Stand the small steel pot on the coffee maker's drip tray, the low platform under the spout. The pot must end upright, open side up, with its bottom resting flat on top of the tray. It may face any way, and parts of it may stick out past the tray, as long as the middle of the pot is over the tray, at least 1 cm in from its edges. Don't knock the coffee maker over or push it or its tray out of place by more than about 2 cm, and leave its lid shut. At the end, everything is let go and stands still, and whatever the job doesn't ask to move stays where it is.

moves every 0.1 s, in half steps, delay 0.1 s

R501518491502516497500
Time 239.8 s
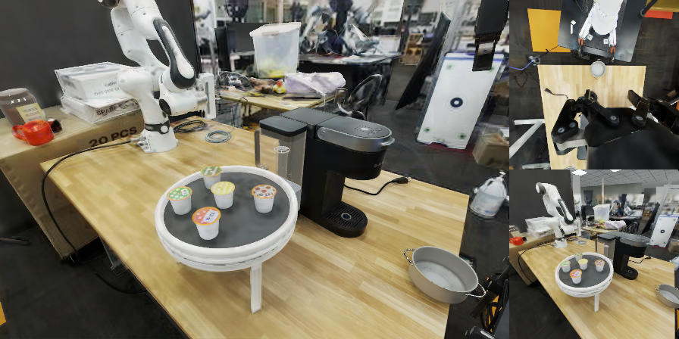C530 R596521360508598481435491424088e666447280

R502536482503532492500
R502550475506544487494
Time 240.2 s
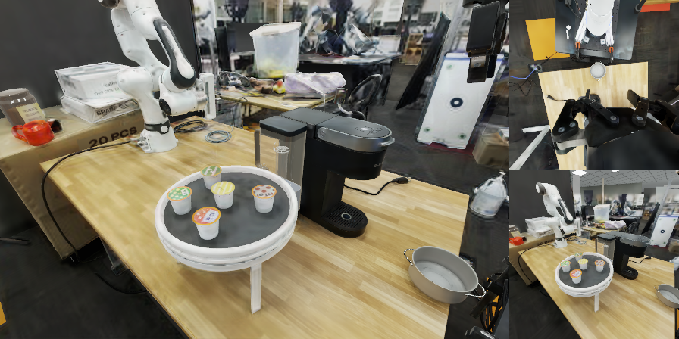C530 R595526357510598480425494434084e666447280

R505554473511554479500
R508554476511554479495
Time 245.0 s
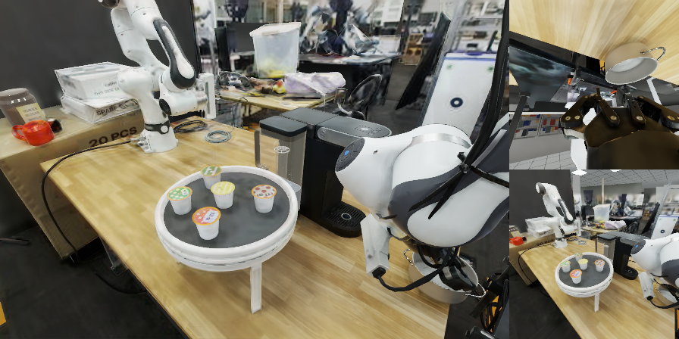C530 R601608328570570484526496596044e607463291

R492498502
R496498500
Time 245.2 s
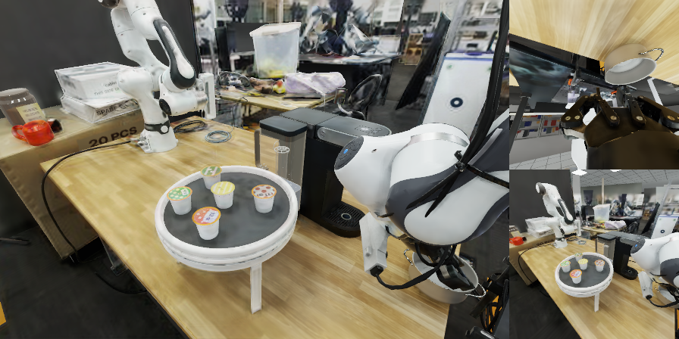C530 R600608328569570484527495596044e606463291

hold
hold
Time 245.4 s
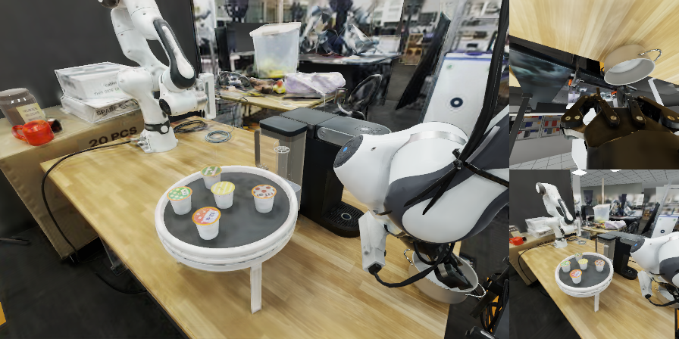C530 R600608329569571483528495596044e606463291

hold
hold
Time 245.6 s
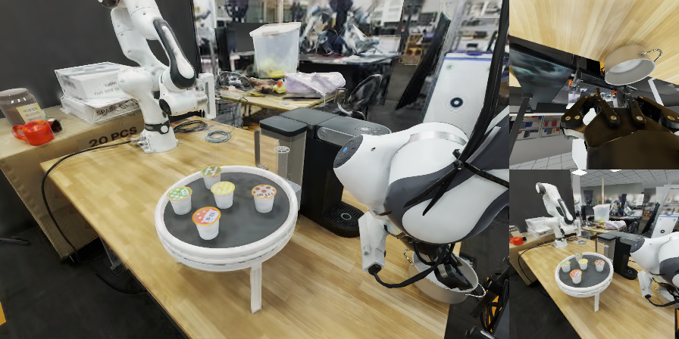C530 R600608328569571483528495596044e606463291

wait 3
R503522499
R504540500
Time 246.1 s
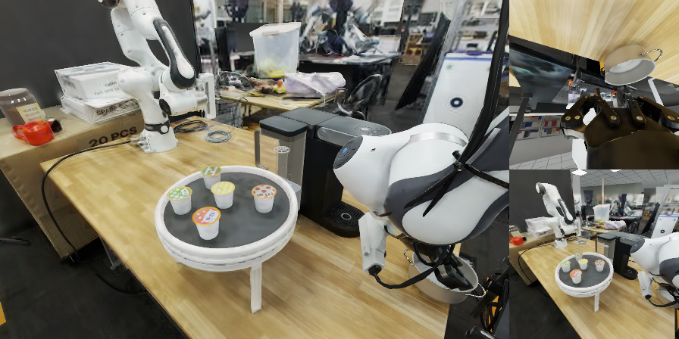C530 R600608328569571483528495596044e606464291

R505554503
R504560505e442552468
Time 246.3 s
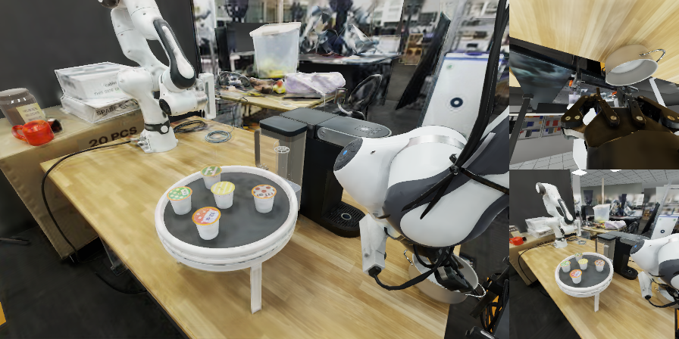C530 R600610328569570483529495596044e605465291

R501548506e449548461
R502542508
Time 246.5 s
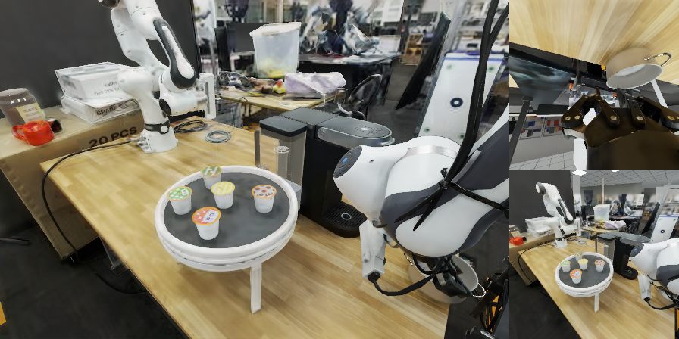C530 R601613327569570482530495595044e602467289

R501536510499494502500
R502532508499494502500e469538464
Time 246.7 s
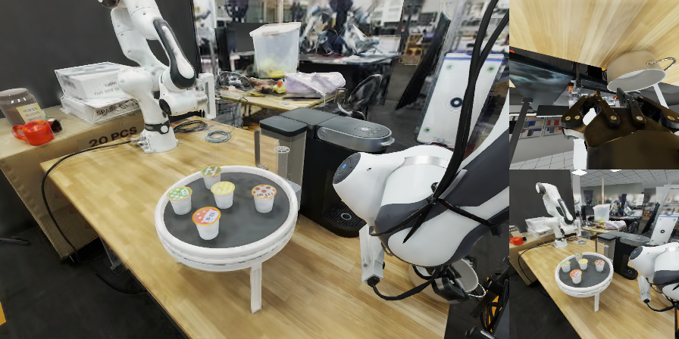C530 R601616327569570482530495595044e599470286

R504530509e471536463
R504528509
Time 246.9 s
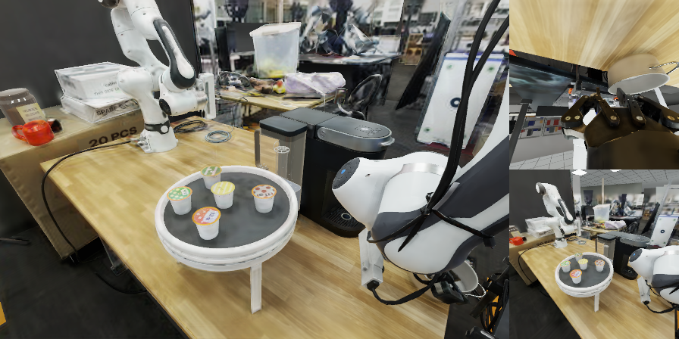C530 R602618327569570481530496595044e597473284

R504528509
R504528509
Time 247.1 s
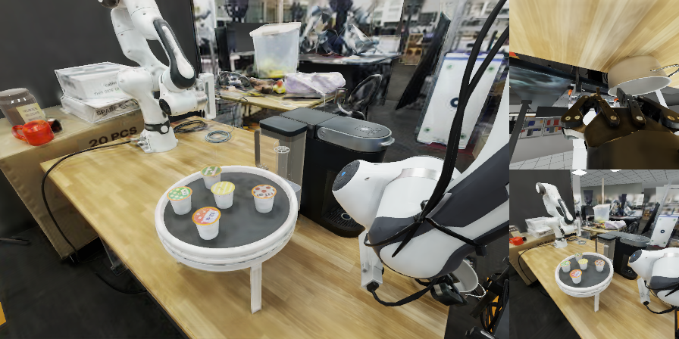C530 R602619327569570482529496595044e595475282

R504522509e480530468
R502516508e485524472
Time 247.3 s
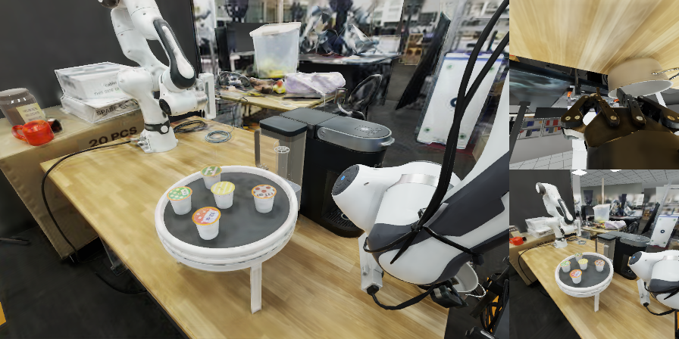C530 R602621327570569482529495596044e594476281

R502510508
R501506506
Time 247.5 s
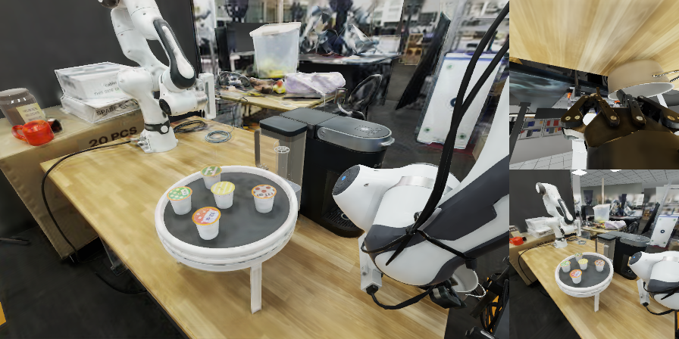C530 R602622328569570482529496595044e593478279

R501504506
R501504506
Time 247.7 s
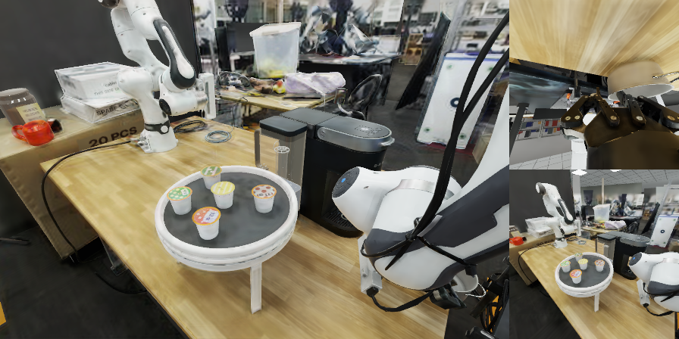C530 R602622328570570483528495596044e592479277

R501502506
hold
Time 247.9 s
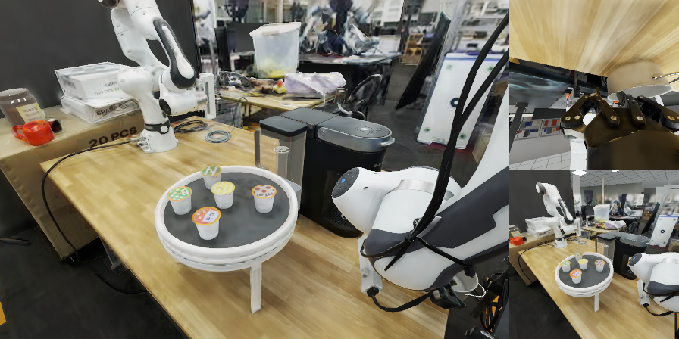C530 R602622328570570483528496596044e592479277

hold
hold
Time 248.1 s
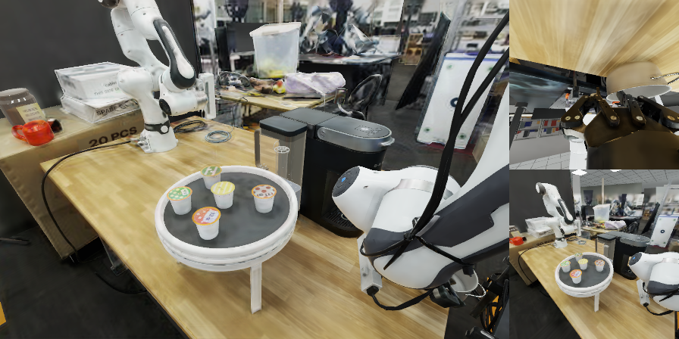C530 R602622328569570483527496596044e592479277

hold
hold
R502500497500500500460
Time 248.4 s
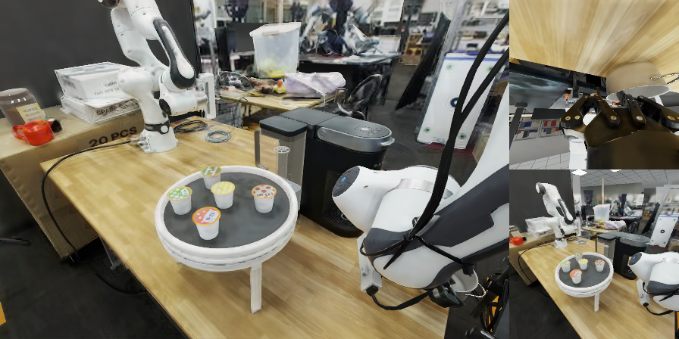C530 R602622329569570483527496596044e592479277

R502500497500500500460
R502500497500500500460
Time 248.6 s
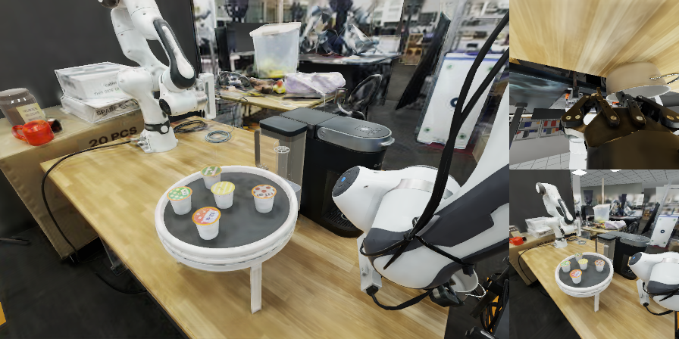C530 R602622329569570483527496596036e592479277

R502500497500500500469
R502500497500500500479
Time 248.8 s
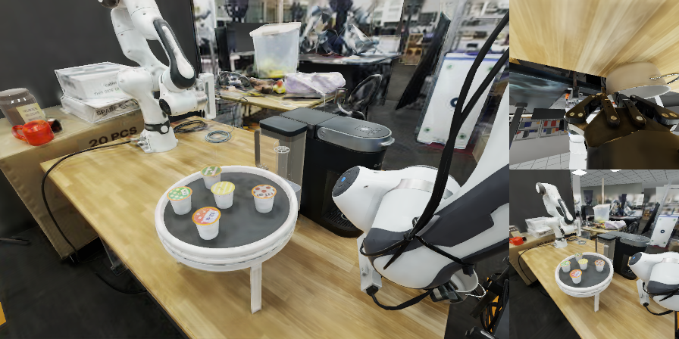C530 R602622329569570483527496596016e592479277

R502500497500500500489
R502500497500500500493
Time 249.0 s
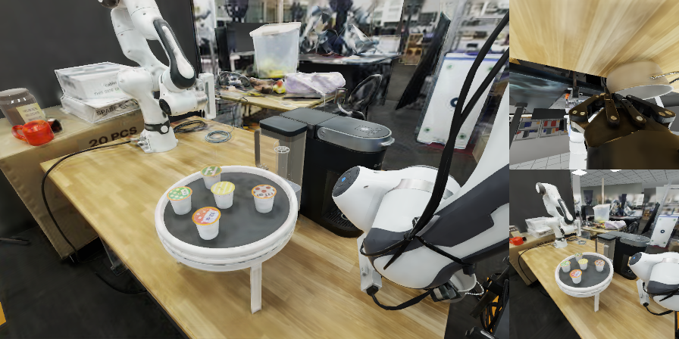C530 R602622329569570483527496596006e592479277

R502500497500500500493
R502500497500500500493
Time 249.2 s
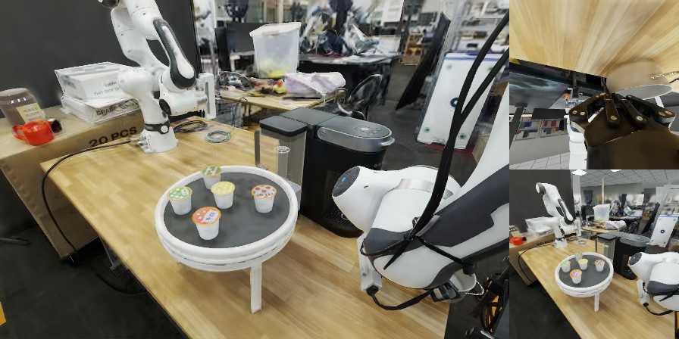C530 R602622329569570483527496596006e592479277

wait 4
R501482498
R500462500
R492432509
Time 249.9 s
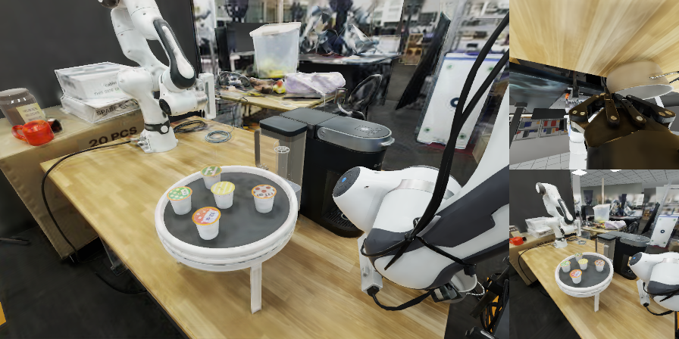C530 R602622328569570483527496596006e592479277

R483402523e543454484
R484412518e537460486
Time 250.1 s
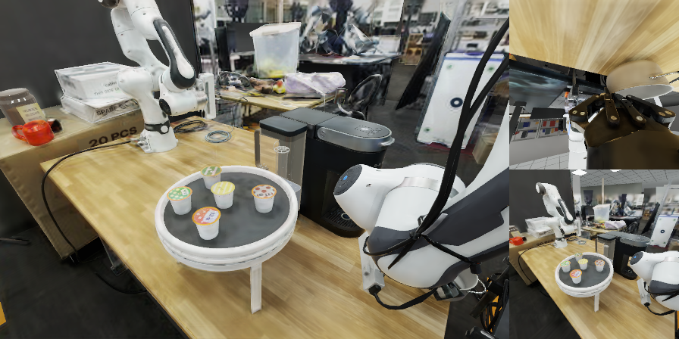C530 R602619329569570484526495596006e594477276

R489434510
R496460502
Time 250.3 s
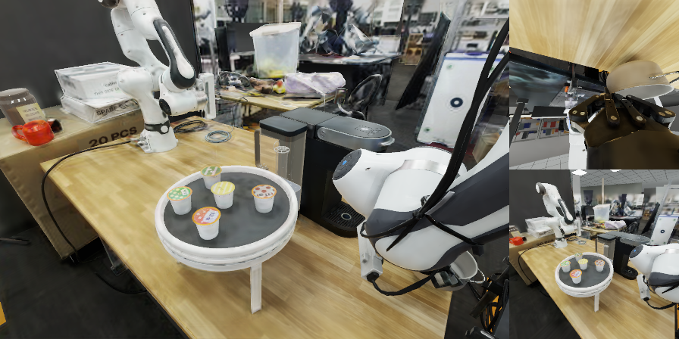C530 R601614330568571484527495596006e596475275

R503474502
R504478505
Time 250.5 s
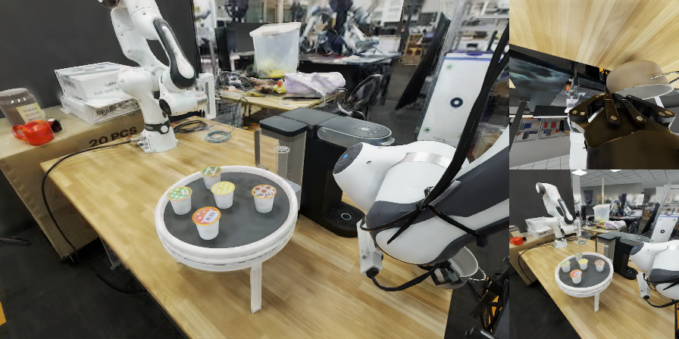C530 R600613330568572484528496596006e597474275

R500478507
R498480506
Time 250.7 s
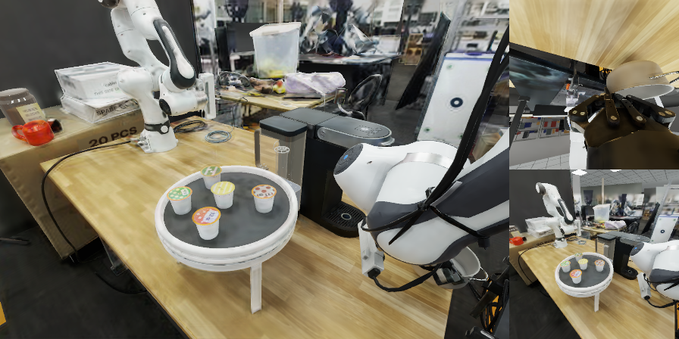C530 R601612330569571484528496596006e597474274

R494484506
R492490502
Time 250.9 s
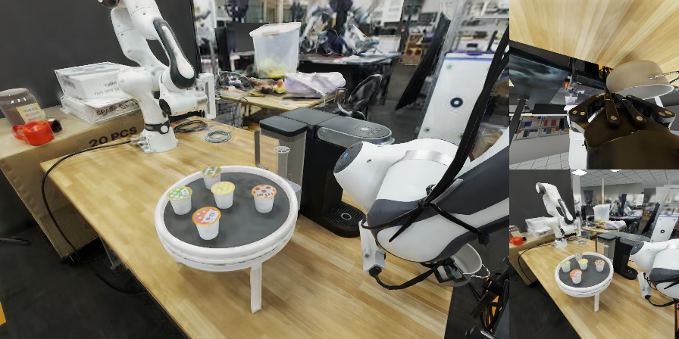C530 R602611331569570484527496596006e598473274

R492496502
R494498501
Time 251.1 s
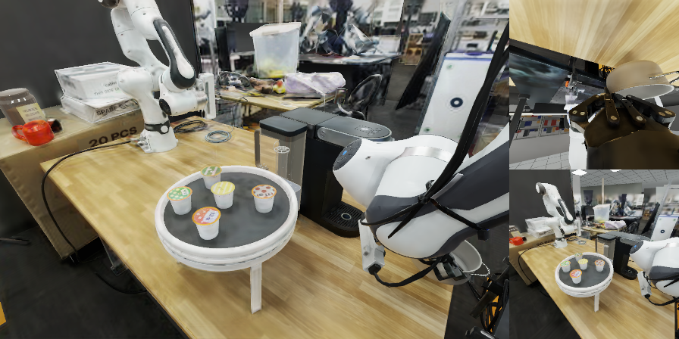C530 R601610331569570483527496596006e598473275

hold
hold
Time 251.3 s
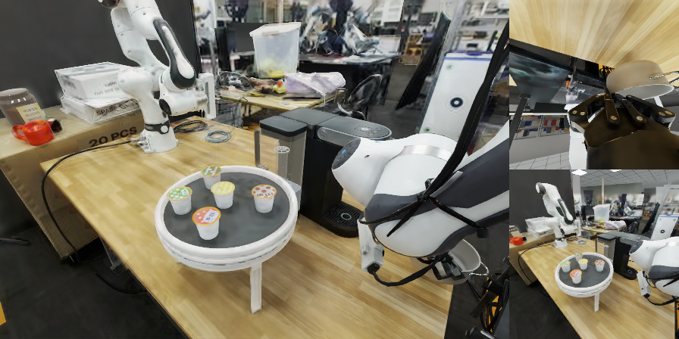C530 R601610331569570483527496596006e598473275

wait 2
R496502521500484500493
R491502541500468500493
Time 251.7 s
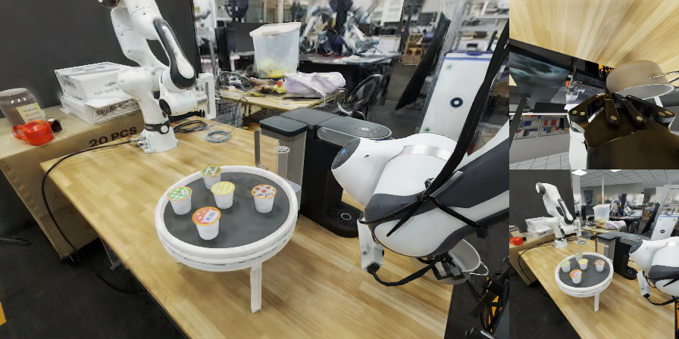C530 R601609331569570484527496596006e598473275

R485504557500456500493
R480508565502450501493e490520470
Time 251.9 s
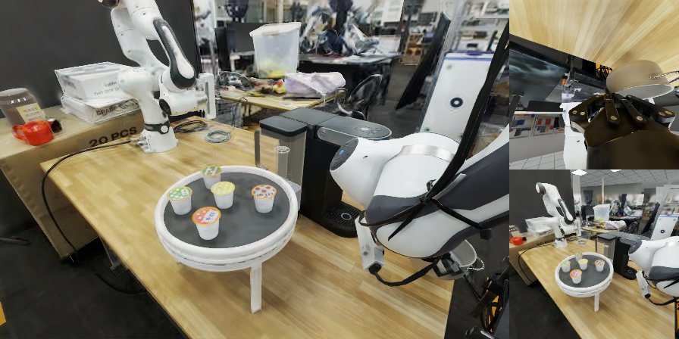C530 R600609334571570488519497598006e598473275

R479512567502446501493e491522466
R481512571503444502493
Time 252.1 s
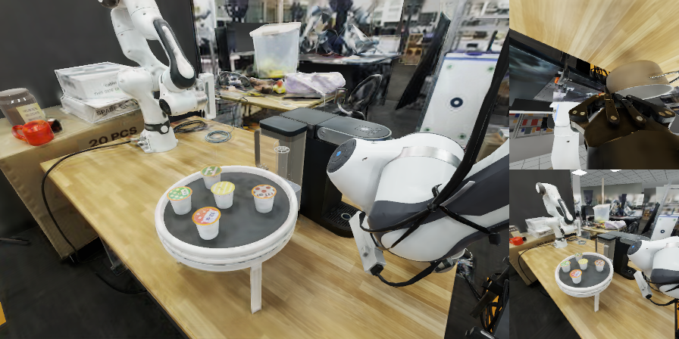C530 R599608338571570496507498600006e598473274

R484512575504442500493
R486512574504442500493
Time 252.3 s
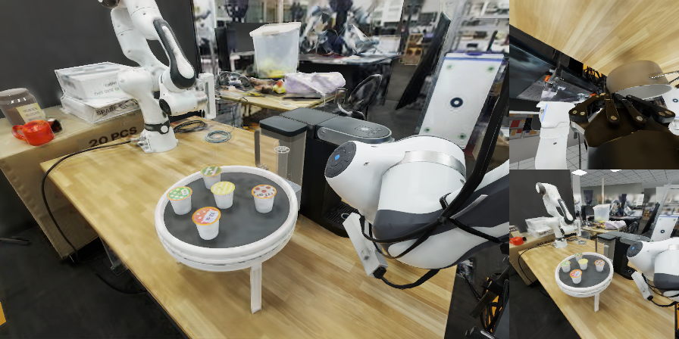C530 R597608343571570506493498600006e598474272

R489512574503444499493
R490512572502444501493
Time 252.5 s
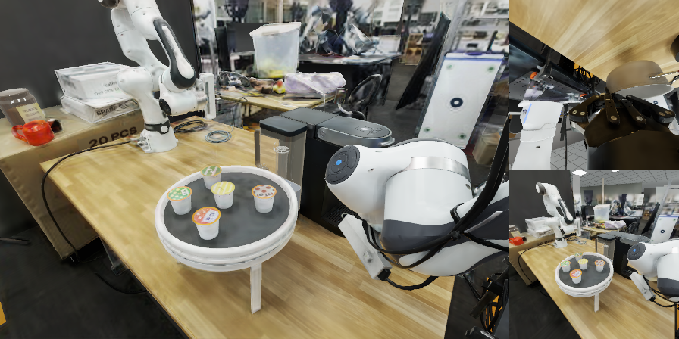C530 R595609348569570517479497598006e598474270

R490510572502444501493
R490508572502444501493
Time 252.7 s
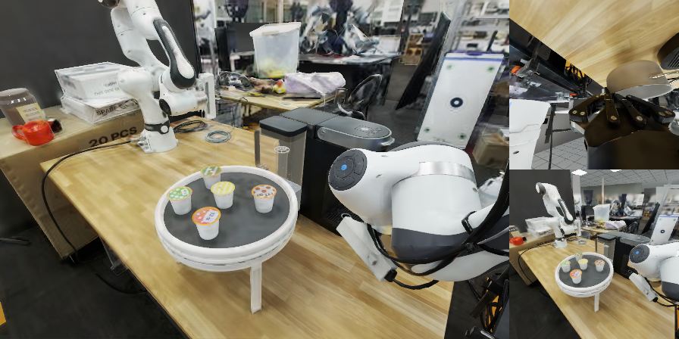C530 R594609353566571526466497594006e598475269

R490508569502442501493
R490508569502442501493
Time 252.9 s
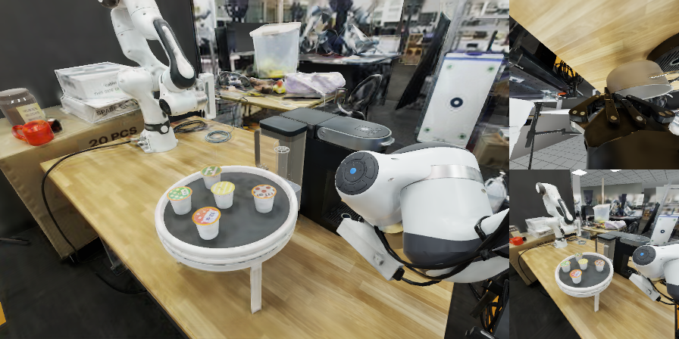C530 R592609359561571535453497588006e598475268

R488506568503442499493
R488506568501444498493
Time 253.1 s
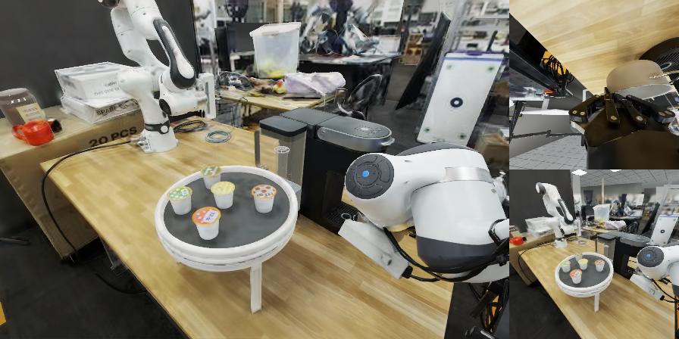C530 R591609364555571543441497581006e598475267

R488504568501444498493
R486504567503442499493
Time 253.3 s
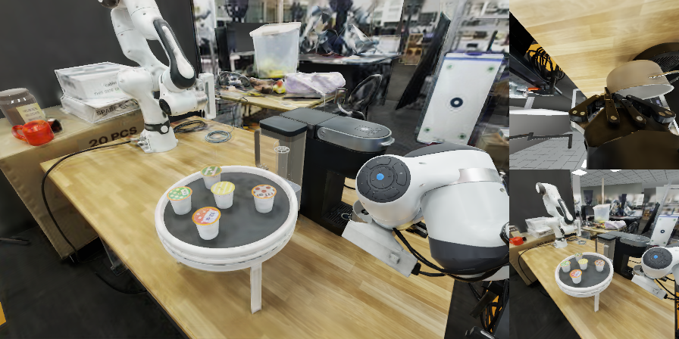C530 R589610369549571550431497572006e597476267

R487504565503450499493
R490504560503460499493
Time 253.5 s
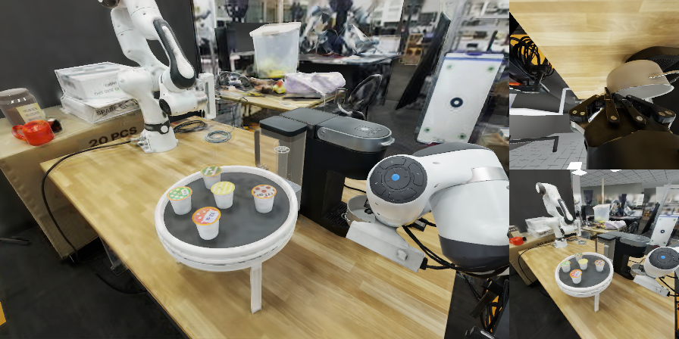C530 R588610374542571556422497562006e596478266

R490504553503468499493
R491506544503476499493
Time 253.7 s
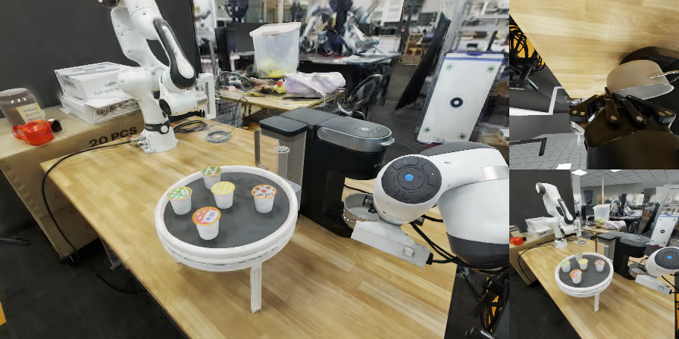C530 R587610377536571560416497555006e595480266

R495514535500484500493
R496518526500490500493
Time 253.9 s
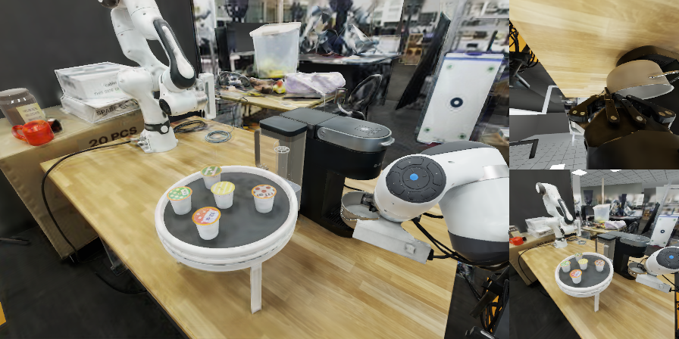C530 R587610380534571562414496550006e593482266

R497522519500494500493
R492526516
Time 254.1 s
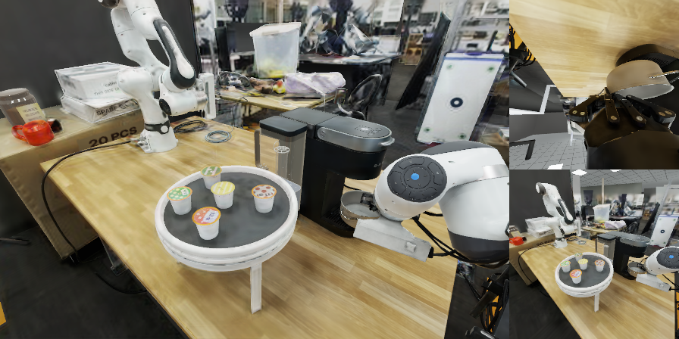C530 R587610382533571563413497549006e592483267

R490530515
R489530517
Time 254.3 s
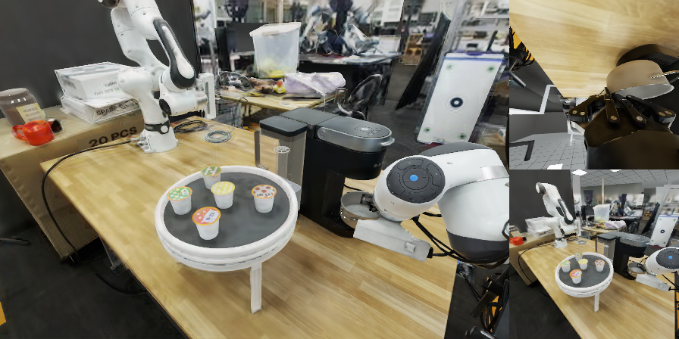C530 R587611382533570563413497549006e592483267

R490528515
R491522514
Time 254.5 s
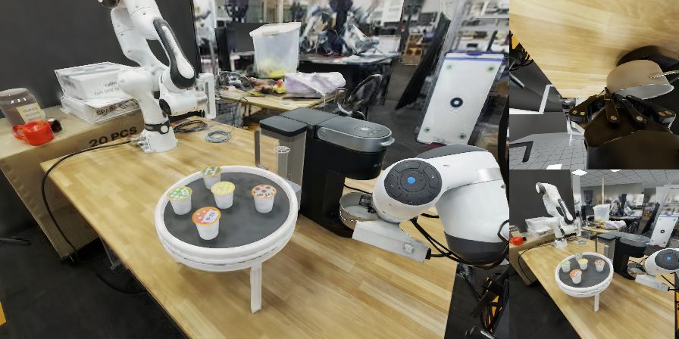C530 R587613383533570563413497549006e591485268

R492518509
R493514507
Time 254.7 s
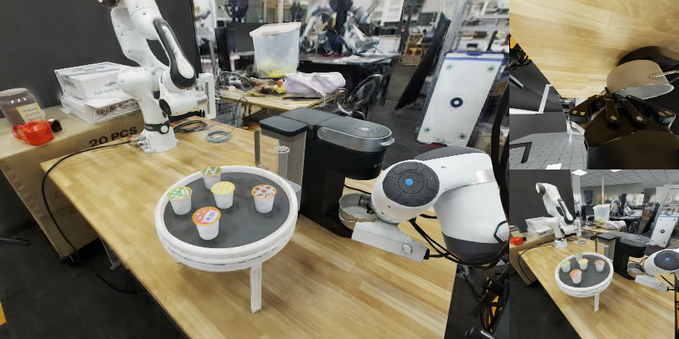C530 R587613383533570563413498549006e590485268

R492514505
R496512507
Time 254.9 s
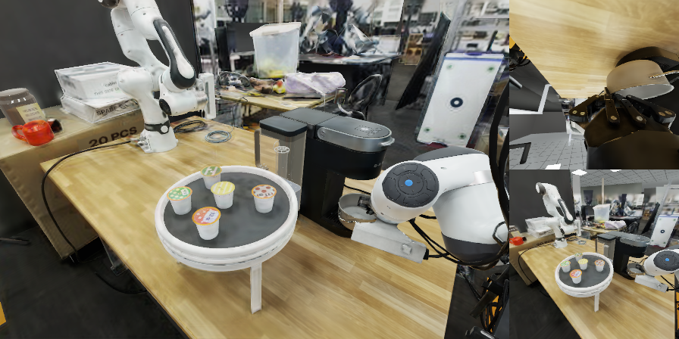C530 R586614383532570563412497548006e590486268

R497508505
R498504503
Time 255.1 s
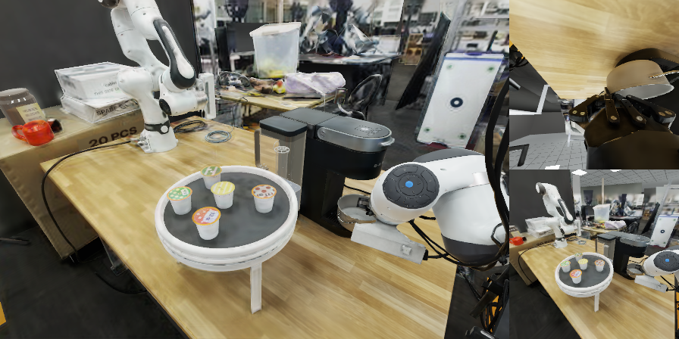C530 R586615384532571563412497547006e589487269

hold
hold
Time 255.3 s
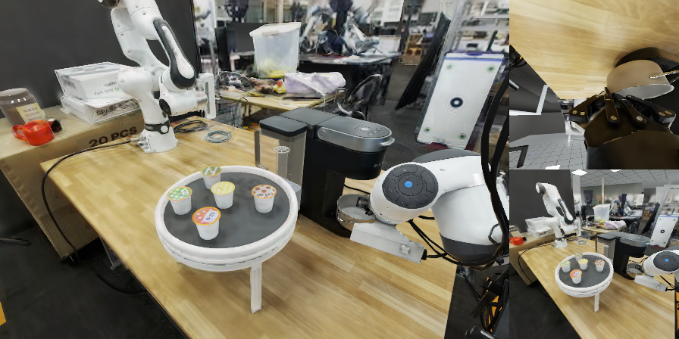C530 R586615384532570564412497547006e589487269

hold
hold
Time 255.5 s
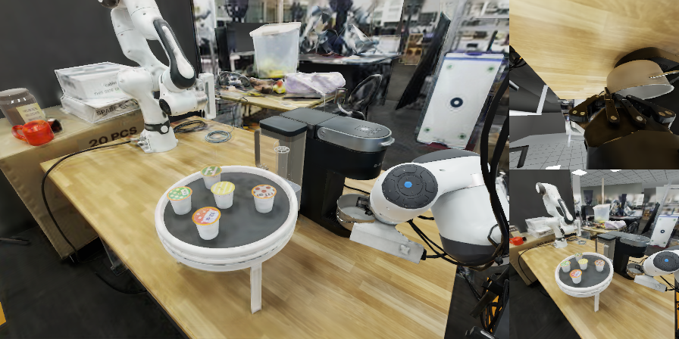C530 R586615384532570564412496548006e589487269

hold
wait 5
R501502498500500500527
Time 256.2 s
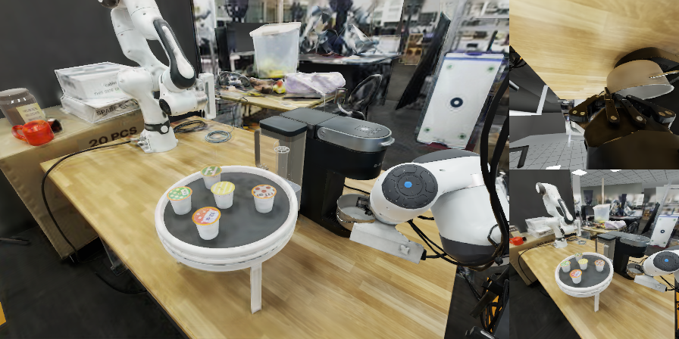C530 R586615384532570564412496548006e589487269

R501502498500500500527
R501502498500500500527
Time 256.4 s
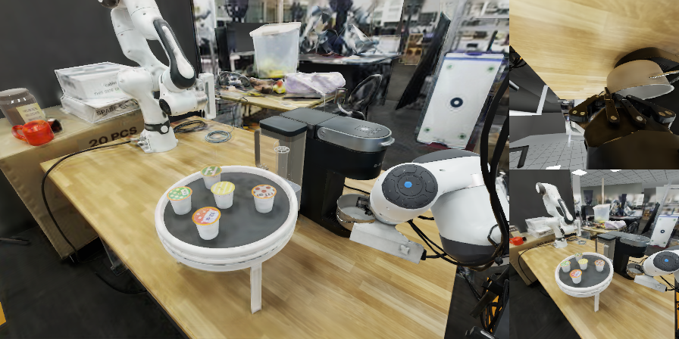C530 R586615384532571564412496548008e589488269

R501500498500500500523
R502496504500500500513
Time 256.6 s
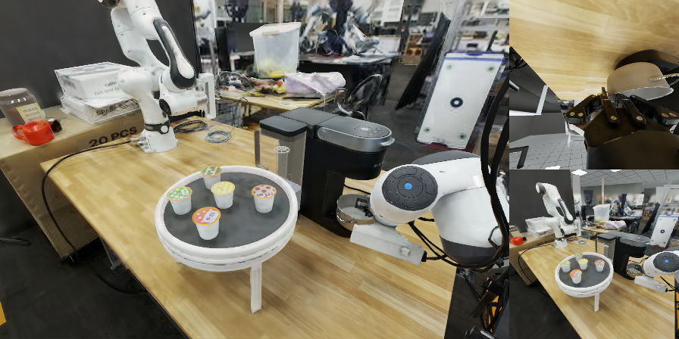C530 R586616384531571563412497547025e589488269

R501494506
R501494506
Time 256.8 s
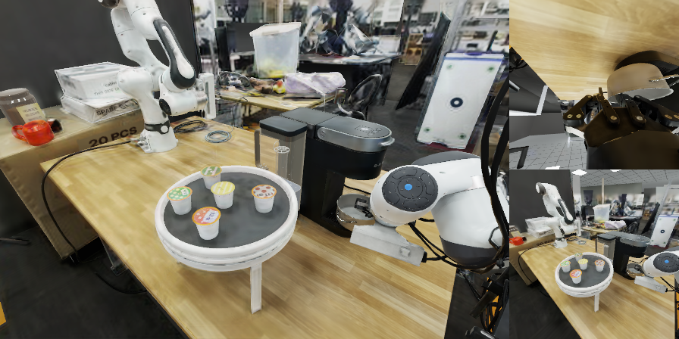C530 R586616383531571563412497547033e589488269

R501494506
R502494504
R502496504
